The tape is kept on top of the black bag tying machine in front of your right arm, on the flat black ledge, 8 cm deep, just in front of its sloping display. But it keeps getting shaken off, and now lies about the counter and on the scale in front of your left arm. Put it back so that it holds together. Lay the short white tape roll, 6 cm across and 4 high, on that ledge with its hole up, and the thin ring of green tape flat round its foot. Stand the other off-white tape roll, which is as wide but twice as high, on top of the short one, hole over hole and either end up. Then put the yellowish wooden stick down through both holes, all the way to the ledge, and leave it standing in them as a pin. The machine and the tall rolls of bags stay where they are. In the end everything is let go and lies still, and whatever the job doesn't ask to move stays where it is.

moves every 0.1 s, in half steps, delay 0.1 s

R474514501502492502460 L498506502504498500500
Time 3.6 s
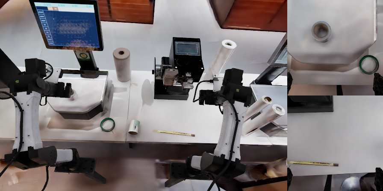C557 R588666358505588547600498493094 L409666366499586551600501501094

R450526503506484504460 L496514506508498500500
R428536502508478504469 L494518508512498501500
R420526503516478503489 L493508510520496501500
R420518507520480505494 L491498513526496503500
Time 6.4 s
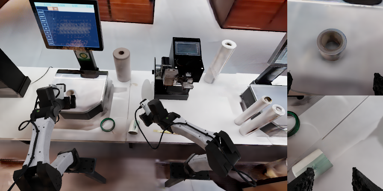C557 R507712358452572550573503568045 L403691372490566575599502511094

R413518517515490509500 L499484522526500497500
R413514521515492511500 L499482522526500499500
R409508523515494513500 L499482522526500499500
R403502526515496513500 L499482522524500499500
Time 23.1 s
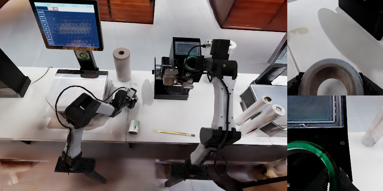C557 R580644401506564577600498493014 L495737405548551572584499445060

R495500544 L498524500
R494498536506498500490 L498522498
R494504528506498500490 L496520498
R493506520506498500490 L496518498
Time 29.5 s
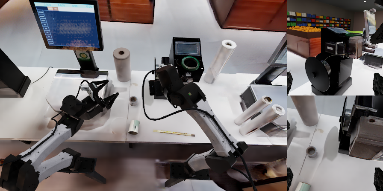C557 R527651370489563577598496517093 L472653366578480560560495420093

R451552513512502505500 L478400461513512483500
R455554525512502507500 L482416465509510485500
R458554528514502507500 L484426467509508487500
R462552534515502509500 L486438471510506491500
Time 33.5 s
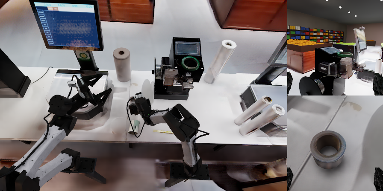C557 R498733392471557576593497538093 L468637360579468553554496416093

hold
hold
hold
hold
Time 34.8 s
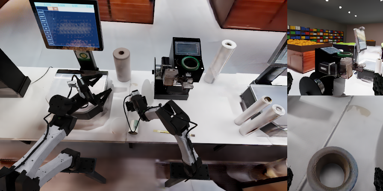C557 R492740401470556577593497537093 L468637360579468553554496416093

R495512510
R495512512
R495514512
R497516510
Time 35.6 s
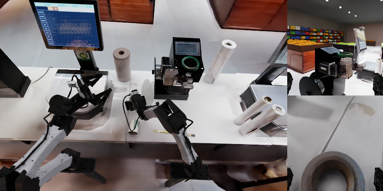C557 R490743404470557577593497538093 L468637360579468553554496416093

hold
R500502500500500500460
R500502500500500500460
R500502500500500500465
R500500500500500500480
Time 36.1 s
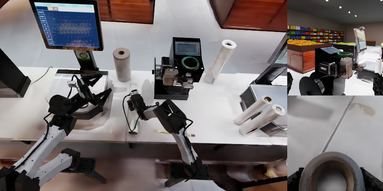C557 R490743404470557577593497538060 L468637360579468553554496416093

R500500500500500500481
R500502498500500500481
R500478500
R500454498
R507414490
R515372481500502500490
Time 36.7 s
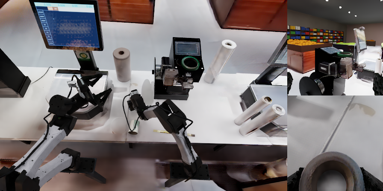C557 R490743404471557577593497538060 L468637360579468553554496416093

R526334466502506502490
R522364471502504502490
R537382454498508500490
R550410437492510492490
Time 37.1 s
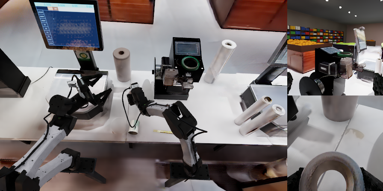C557 R491720403468553579592499538060 L468637360579468553554496416093

R562402424489512491490
R566376424494514494490
R566362422496516496490
R564370420494516496490
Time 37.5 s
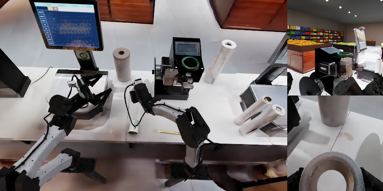C557 R497703397471554579593499536060 L468637360579468553554496416093

R561378418492516494490
R560370422494516494490
R562362422496516496490
R566358420496516496490
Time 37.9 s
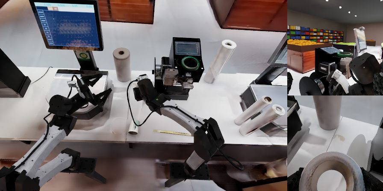C557 R503687389474555579595498532060 L468637360579468553554496416093

R569362418496516496490
R571366418496516494490
R575374416494518494490
R586378421494518492490
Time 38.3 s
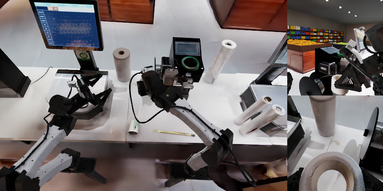C557 R509663382476554581596499528060 L468637360579468553554496416093

R598382424494518492490
R619394437494520492490
R633408448492520492490
R636444468489522491490
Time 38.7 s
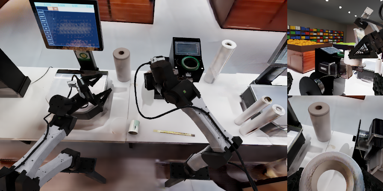C557 R516640374479552583597501525060 L468637360579468553554496416093

R621472479487516489490
R598504490485510487490
R586512499485506489490
R581514507488504493490
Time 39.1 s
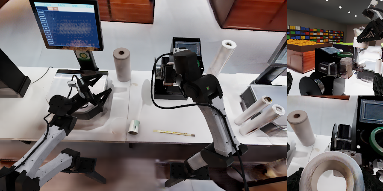C557 R539629375491552585599500510060 L468637360579468553554496416093

R577508512492502496490
R573510514494500496490
R569510516496498498490
R559512519496496498490
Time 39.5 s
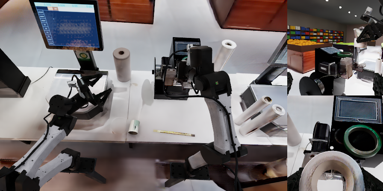C557 R552630379498555583600498504060 L468637360579468553554496416093

R547514521498496500490
R531512520
R513508513500494500490
R511508509
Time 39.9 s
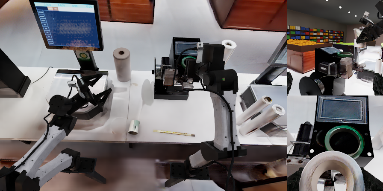C557 R564632384500557582600498501060 L468637360579468553554496416093

R511508509
R517506509502498500490
R514506507
R510508505
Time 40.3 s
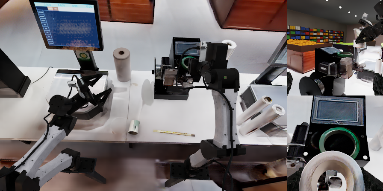C557 R566632386500557582600498502060 L468637360579468553554496416093

R510508505
R512508505500500502490
R510508505
R504508504
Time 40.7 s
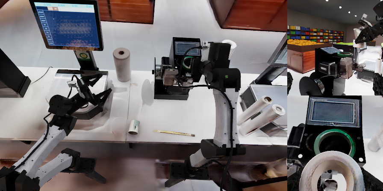C557 R569633387500556583600498501060 L468637360579468553554496416093

R500506500
R498504498
R498504496
R498504496
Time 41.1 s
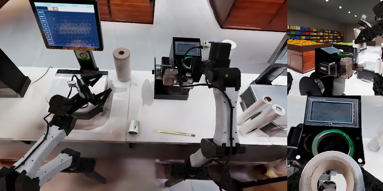C557 R570633388500556583600498501060 L468637360579468553554496416093

R498502496
R498502494
R500498494
R500496492
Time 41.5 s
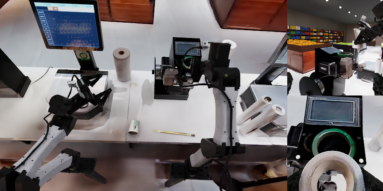C557 R570634388500557582600498502060 L468637360579468553554496416093

R500492492
R500488492
R500490492
R500492492
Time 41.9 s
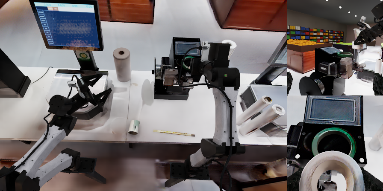C557 R570635388499557582600498502060 L468637360579468553554496416093

R500494494
hold
hold
R500504502
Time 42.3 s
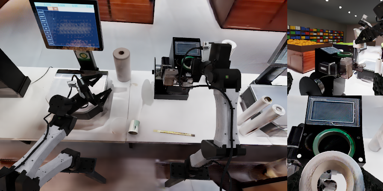C557 R570633387499556583600498502060 L468637360579468553554496416093

R500504502
R500504502
hold
R500504502
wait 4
R500506530500500498490
R499510560500500496490
R499514586500500494490
R498514600500500492490
R498504568502500494490
R499498554506502494490
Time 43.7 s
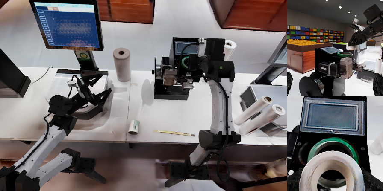C557 R569638399499559581600497503060 L468637360579468553554496416093

R501496546506502494490
R501494552508502494490
R501510546506502494490
R502522530502502494490
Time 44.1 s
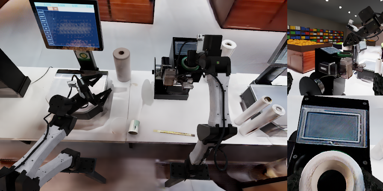C557 R569639406499557582600496503060 L468637360579468553554496416093

R501524518502504494490
R501518510502504494490
R500506504506504496490
R500492496510502495490
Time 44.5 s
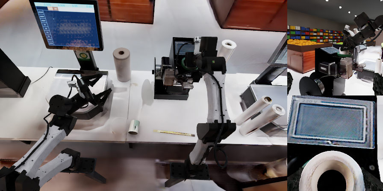C557 R569646410500560580600496503059 L468637360579468553554496416093

R500486492510502495490
R500490492508502496490
R498490496506502496490
R498488496506502496490
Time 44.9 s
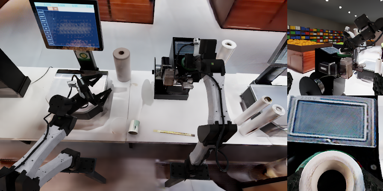C557 R570647410500558581600495503059 L468637360579468553554496416093

R498488494504502496490
R500488492
R498490492
R498490492
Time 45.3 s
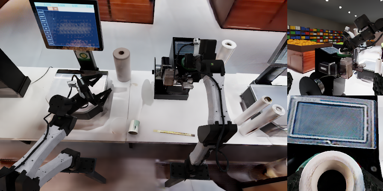C557 R570647410500558582600495503059 L468637360579468553554496416093

R498490492
R500490494
R502494496
hold
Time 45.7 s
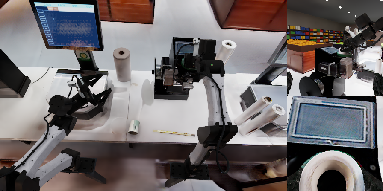C557 R569646409502557582600494502059 L468637360579468553554496416093

hold
hold
hold
R500500500500500500535
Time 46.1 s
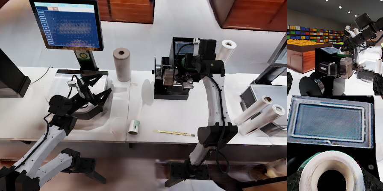C557 R569646409502557582600493502059 L468637360579468553554496416093

R500500500500500500535
R500502500500500500526
hold
hold
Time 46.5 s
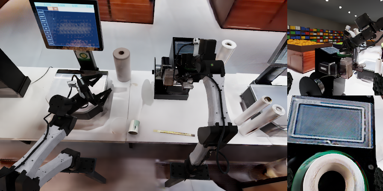C557 R569646409502556583600493502093 L468637360579468553554496416093

hold
R499490474
R499480448
R498468424
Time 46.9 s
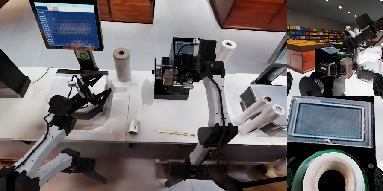C557 R569646409502556582600493502093 L468637360579468553554496416093

R499464412
R489484410492500500500
R479508413484502501500
R467532418476502501500
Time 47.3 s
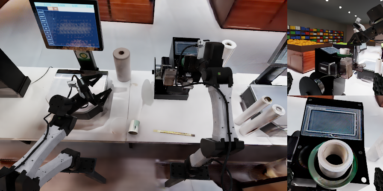C557 R568635395502551586600493502093 L468637360579468553554496416093

R465542420474504503500
R467542418474508503500
R469540416474510503500
R469538418474512503500
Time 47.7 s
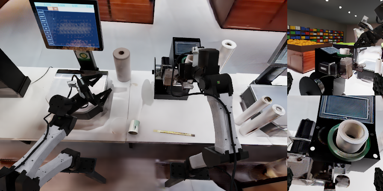C557 R560637383499556583600493506093 L468637360579468553554496416093

R469546420472512502500
R468560428470514502500
R464570434468516502500
R465578444464518500500
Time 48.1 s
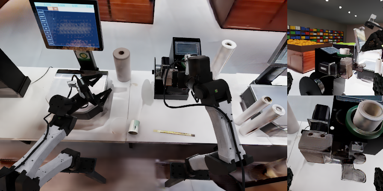C557 R551639371498562579600494507093 L468637360579468553554496416093

R465580450462518500500
R468586460460518498500
R464596470460518496500
R461604476460518494500
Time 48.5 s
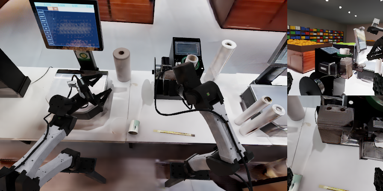C557 R542646364497570571600498506093 L468637360579468553554496416093

R461606478460516494500
R461602482464516494500
R463600484466516494500
R461600486466514494500
